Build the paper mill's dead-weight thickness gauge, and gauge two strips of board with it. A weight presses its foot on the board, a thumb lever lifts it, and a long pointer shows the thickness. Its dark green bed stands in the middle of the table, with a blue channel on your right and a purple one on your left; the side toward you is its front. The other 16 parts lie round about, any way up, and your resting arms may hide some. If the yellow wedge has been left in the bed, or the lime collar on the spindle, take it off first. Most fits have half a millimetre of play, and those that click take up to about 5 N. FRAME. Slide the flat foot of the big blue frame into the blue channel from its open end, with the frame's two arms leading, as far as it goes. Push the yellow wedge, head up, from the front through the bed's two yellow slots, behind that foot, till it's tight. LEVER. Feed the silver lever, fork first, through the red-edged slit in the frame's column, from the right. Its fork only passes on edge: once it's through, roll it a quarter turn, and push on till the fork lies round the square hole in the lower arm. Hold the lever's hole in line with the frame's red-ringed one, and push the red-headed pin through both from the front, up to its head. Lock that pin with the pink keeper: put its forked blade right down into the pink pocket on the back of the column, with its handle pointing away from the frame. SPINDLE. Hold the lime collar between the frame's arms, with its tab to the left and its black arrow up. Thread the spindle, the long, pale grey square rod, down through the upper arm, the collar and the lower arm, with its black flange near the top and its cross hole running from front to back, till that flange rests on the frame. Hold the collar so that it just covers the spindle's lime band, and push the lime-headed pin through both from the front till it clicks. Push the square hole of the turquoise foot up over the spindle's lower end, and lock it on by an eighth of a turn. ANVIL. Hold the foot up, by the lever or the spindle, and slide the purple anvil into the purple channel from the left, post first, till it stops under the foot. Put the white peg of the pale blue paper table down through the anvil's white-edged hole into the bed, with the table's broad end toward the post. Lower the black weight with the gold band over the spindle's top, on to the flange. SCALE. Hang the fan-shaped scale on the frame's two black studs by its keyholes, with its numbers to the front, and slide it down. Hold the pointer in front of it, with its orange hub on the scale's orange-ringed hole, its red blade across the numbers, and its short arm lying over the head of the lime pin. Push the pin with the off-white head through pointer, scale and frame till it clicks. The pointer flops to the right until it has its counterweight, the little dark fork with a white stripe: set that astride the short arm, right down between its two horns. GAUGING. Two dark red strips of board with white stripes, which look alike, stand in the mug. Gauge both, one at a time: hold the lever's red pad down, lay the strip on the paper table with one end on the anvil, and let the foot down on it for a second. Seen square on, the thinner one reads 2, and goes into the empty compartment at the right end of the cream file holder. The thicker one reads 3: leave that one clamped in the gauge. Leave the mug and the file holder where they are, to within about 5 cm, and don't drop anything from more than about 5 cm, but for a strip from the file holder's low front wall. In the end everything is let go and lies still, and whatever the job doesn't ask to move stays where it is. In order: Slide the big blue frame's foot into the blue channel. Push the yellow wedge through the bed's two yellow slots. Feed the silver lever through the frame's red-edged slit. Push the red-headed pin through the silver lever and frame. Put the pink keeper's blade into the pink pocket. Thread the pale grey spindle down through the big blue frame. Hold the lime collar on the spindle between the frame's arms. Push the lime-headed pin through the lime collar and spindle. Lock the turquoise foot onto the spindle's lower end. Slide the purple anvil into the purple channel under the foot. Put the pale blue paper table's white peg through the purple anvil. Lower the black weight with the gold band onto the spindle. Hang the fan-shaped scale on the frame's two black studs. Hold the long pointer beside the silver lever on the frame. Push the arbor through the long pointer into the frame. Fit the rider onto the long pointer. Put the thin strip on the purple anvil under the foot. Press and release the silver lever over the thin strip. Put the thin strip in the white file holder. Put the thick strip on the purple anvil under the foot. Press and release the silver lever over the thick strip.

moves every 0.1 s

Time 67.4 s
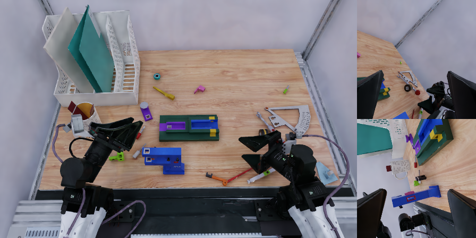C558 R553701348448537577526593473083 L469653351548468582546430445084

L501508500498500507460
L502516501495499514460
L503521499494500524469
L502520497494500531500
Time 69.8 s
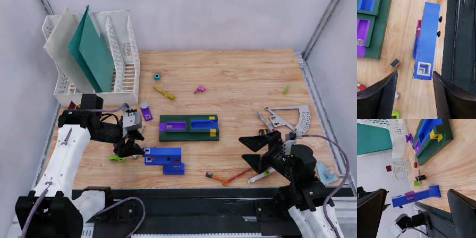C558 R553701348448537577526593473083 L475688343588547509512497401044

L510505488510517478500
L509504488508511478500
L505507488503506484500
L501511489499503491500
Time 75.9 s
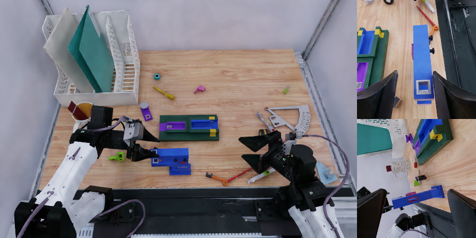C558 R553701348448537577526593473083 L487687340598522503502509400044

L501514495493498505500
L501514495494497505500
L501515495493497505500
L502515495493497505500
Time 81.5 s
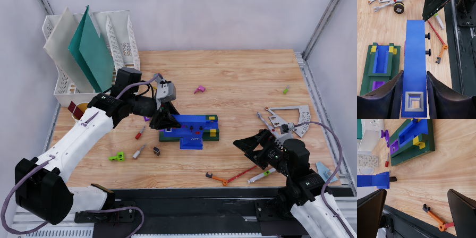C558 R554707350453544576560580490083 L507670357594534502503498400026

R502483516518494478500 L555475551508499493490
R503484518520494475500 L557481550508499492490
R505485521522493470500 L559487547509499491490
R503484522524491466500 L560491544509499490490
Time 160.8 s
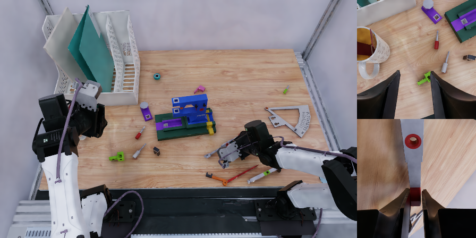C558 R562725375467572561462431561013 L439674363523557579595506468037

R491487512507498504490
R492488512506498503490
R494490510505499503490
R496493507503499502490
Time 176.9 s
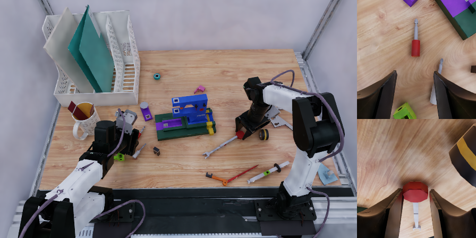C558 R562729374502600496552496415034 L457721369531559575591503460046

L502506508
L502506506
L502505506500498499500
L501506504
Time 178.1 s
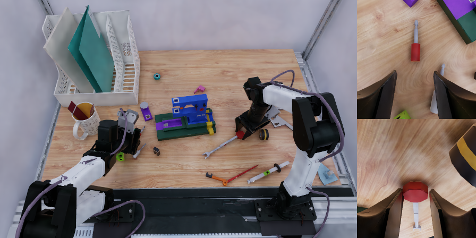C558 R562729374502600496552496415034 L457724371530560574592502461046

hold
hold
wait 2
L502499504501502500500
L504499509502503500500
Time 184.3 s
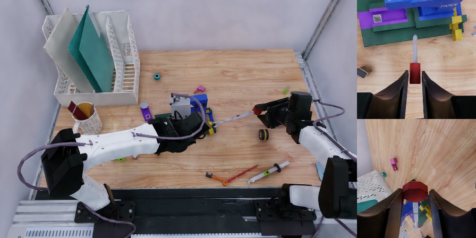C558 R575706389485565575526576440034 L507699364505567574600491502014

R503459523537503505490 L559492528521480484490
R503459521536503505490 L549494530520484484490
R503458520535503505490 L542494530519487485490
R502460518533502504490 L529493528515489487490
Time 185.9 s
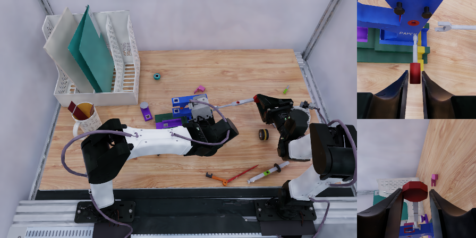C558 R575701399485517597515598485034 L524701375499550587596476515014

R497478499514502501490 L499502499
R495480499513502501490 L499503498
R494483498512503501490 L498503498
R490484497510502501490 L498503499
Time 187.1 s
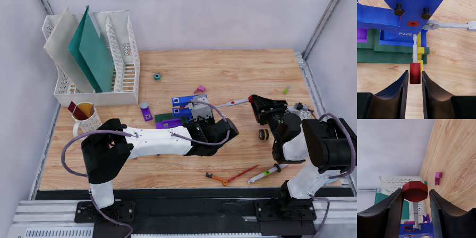C558 R570701399486512598514598490034 L524700375499549587596476515014

R500484499507501501490 L499503498
R501487500506501500490 L498503499
R501490500504500500490 L498502499
R500493500503500500490
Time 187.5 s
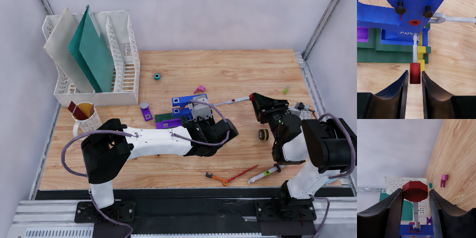C558 R570698399487507599514599495034 L524701375499550587596477515014

R500497500
hold
hold
hold
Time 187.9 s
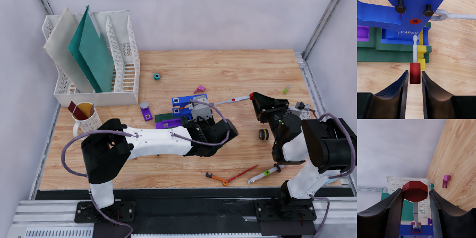C558 R570697399486505599514599496034 L524701374499550586596477514014

hold
hold
hold
hold
R499501499
hold
R499501499500499500490
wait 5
R499500500501501500490
R498500500
R495500500
R493499500
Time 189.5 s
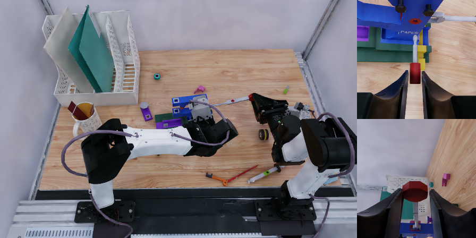C558 R569697398486505599514599496034 L524701374499550586596477514014

R492498500
R492499499
R493499499
R496499500
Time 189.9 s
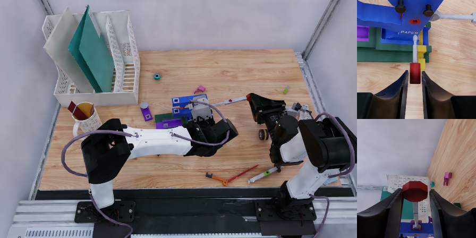C558 R567697398486505599513599497034 L524701374499550586596477514014

R498500500
hold
hold
R496502500498501499490
R493504500496503499490
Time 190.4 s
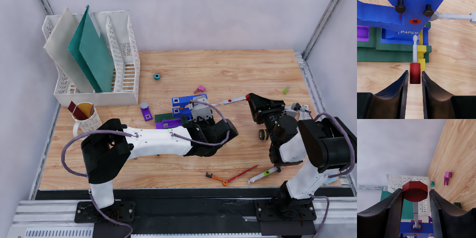C558 R566697398486505599513599497034 L524701374499550586596477514014

R489505500496503499490
R488505499495503499490
R487505499495503499490
R487504500494503498490
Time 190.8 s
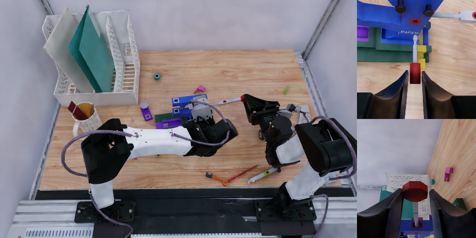C558 R562697397487507599513599495034 L524701374499550586596477514014

R486504500494503498490
R486503501494502498490
R490503502495502498490
R490502503496501498490
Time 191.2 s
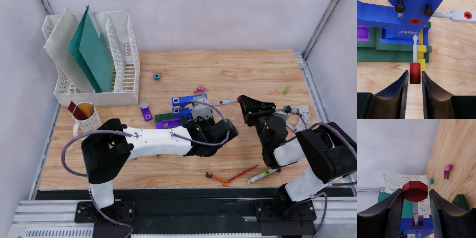C558 R559697395490510599513599492034 L524701374499550586596477514014

R488502503496499498490
R485501503497498498490
R484501503497497498490
R483500503497496498490
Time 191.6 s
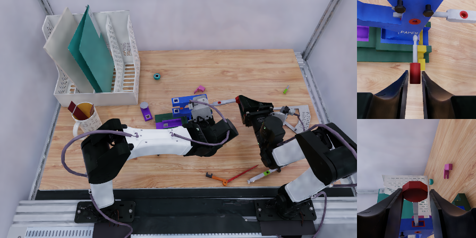C558 R557697395491511599513599490034 L524701374499550586596477514014

R485499502498496498490
R485498502499496498490
R486498502499496498490
R488498502499496498490
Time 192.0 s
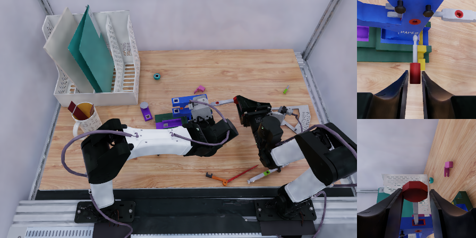C558 R555698395491511599513599490034 L524701374499550586596477514014

R490498503499496498490
R491498503499496498490
R491498503499496498490
R491498503499496498490
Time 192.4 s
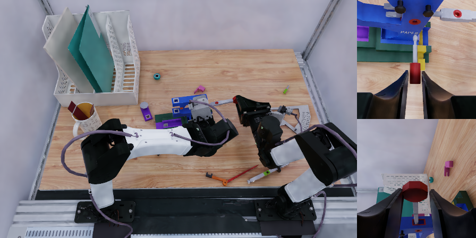C558 R554697395490512599513599490034 L524701374499550586596477514014

R492499502499497499490
R495499501
R497500500
hold
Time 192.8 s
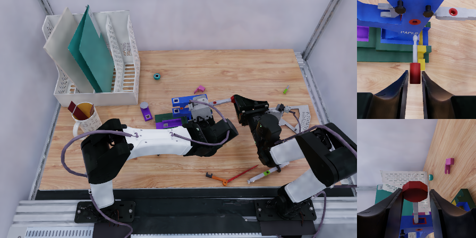C558 R553697396488512599514598489034 L524701374499550586596477514014

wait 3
R500504499497500499490
R500508499494500499490
R500508498493500499490
R500508498492501500490
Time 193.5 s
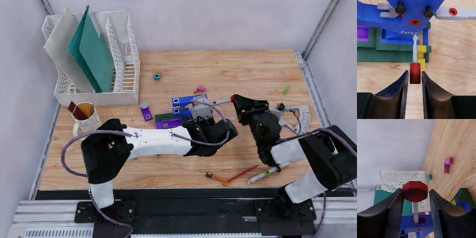C558 R553697396488515598515598487034 L524701374499550586596477514014

R499509498492501500490
R499509498492501500490
R499509498492501501490
R500510498492501501490
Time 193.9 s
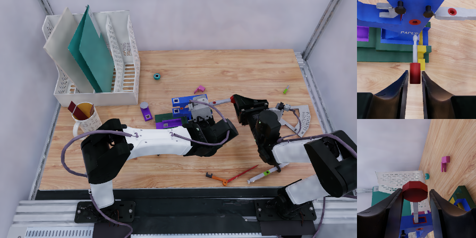C558 R552697395489520597515597482034 L524701374499550586596477514014

R500511498491501500490
R501512497491501500490
R501514497489501500490
R501516496487501499490
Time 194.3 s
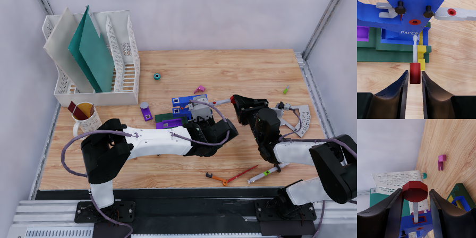C558 R552698395490525596515596477034 L524701374499550586596477514014

R501516496485501499490
R502516495483502499490
R502516495482502499490
R502516494482502499490
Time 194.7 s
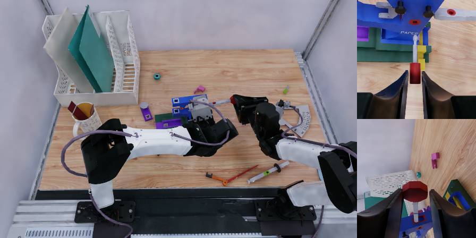C558 R552698395491536593515593466034 L524701374499550586596477514014

R502516494482502499490
R502515494482502499490
R502515494482502499490
R503515493481502499490
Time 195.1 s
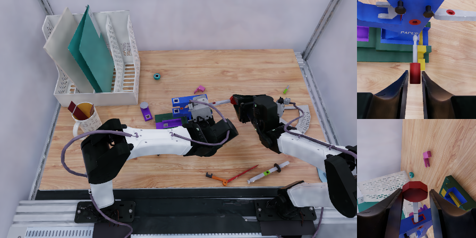C558 R552698395493547588516588454034 L524701374499550586596477514014

R503515493481502500490
R503514492480502500490
R503515492480502500490
R503515492479502500490
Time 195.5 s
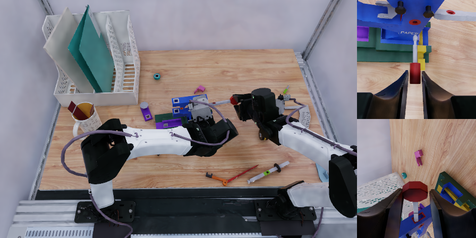C558 R552698394495559581516580443034 L524701374499550586596477514014

R503517492478502500490
R504518492477502500490
R504518491476502500490
R504518490474502500490
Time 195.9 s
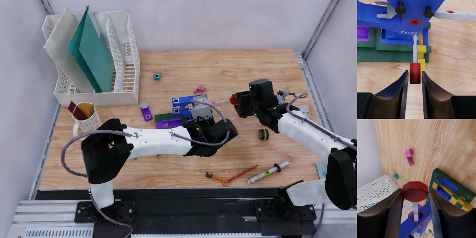C558 R552698394496571571517570431034 L524701374499550586596477514014

R504518489473503500490
R505518488473503500490
R506518488473503500490
R506517487473503500490
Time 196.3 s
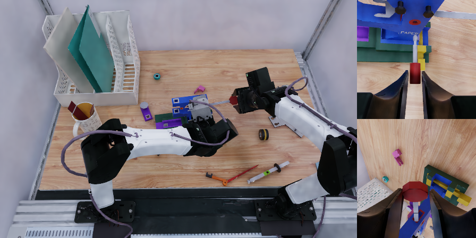C558 R552698394497583556516556418034 L524701374499550586596477514014

R506516487472503499490
R507515486472503499490
R507514486472503499490
R508514485472503499490
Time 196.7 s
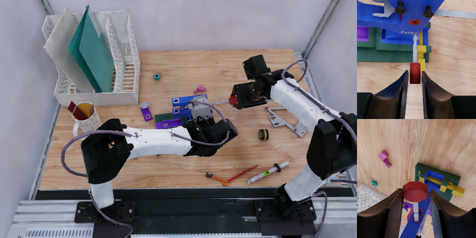C558 R551698394498592538517538409034 L524701374499550586596477514014

R508513484472503498490
R508512484472503498490
R509512484472503498490
R509511484472503498490
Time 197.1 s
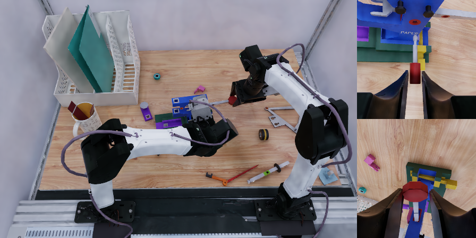C558 R551699394500598519517519403034 L524701374499550586596477514014

R509510486474503498490
R509509488476503498490
R509509491482503498490
R509508493486503499490
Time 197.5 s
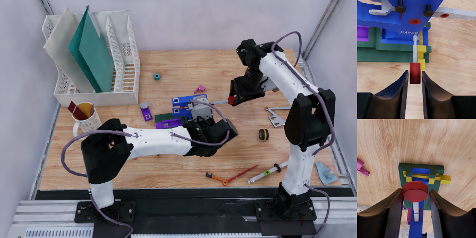C558 R550699394500600504517504401034 L524701374499550586596477514014

R508508495490503499490
R509507496492503498490
R508507496493503498490
R508507495494503499490
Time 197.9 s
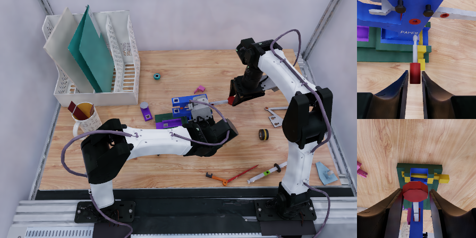C558 R550699394501600501517501401034 L524701374499550586596477514014

R509507496494504499490
R509507496495504499490
R508507496495503499490
R507507496495503499490
R507506496496502498490
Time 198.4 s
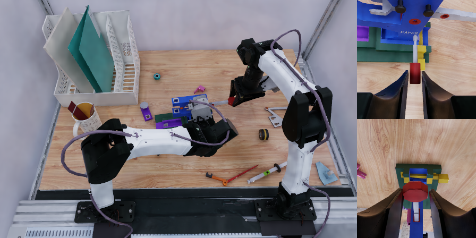C558 R551700394500600499516499401034 L524701374499550586596477514014

R506505497497502498490
R504502498
R502500498
hold
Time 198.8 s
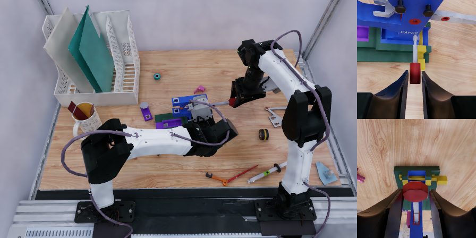C558 R552700393500600497514497401034 L524701374499550586596477514014

hold
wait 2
R497501500 L500500504499500499490
R493501500499500500490 L500500507
R488502500 L500500509498499499490
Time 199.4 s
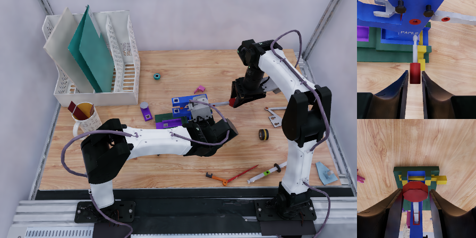C558 R552700393501600496513496401034 L523701375499550586596477515014

R484502500 L499500511
R478502499 L501500509
R476501499 L503499506
R481500500 L504499503
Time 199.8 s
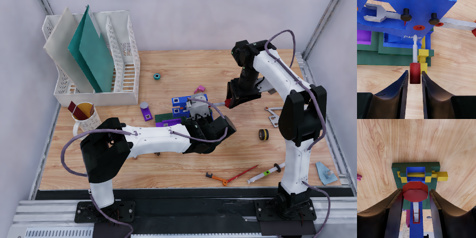C558 R547701393501600495514495401034 L522702377498551586596477516014

R484501500 L505499503
R487501500 L504500503
R486501500 L504500503
R486501500 L503500503
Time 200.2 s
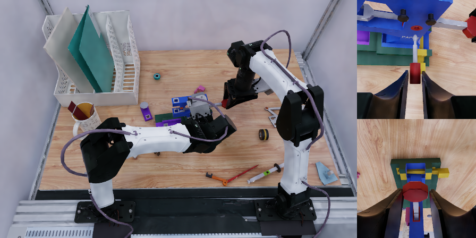C558 R544701392501600495513495401034 L523701377499551586596476516014

R485501500 L502501502
R486500500501499501490 L501502501
R488500500 L501503500
R491500501 L501504500
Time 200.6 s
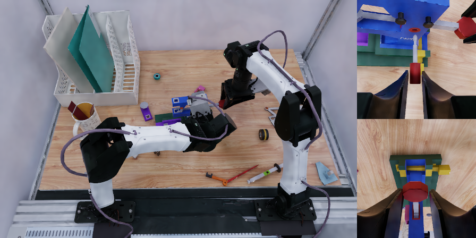C558 R542701392501600495513495401034 L523700377499552586596476516014

R493501501 L500504500
R493501501 L500503500
R493501501 L500503500
R494501501 L500502500
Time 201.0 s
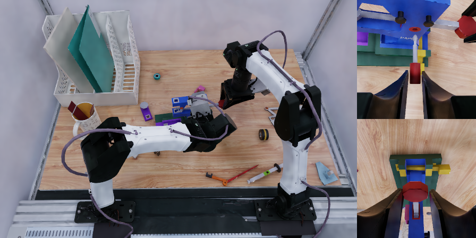C558 R541701392501600495514495401034 L523701377499552586596476516014

R494501501
R496500501
R497500501
R498500501
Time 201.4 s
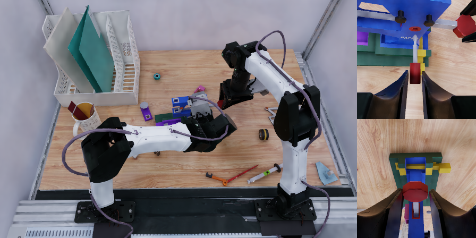C558 R540701392501600495514495401034 L523701377499552585596476516014

R498500501
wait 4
L499499500
L499498501
L499498501
L499498501
L499498500
L499498501
L499498501
L499498501
L499498500
L500498499
L500498499
L500498499
L500498499
L500498499
L500498499
L501498498
L502497497500501500490
L502497497
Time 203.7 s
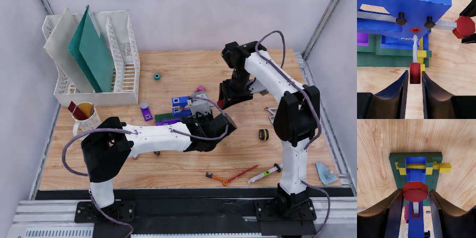C558 R540701392501600495514495401034 L523701378499552586596476516014

L502498497
L501499497
L500499498
L500499498
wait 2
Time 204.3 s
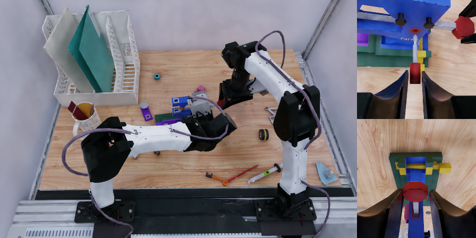C558 R540701392501600495514495401034 L523701378499552585596476516014

hold
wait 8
L499499502
L498500503
L497499504
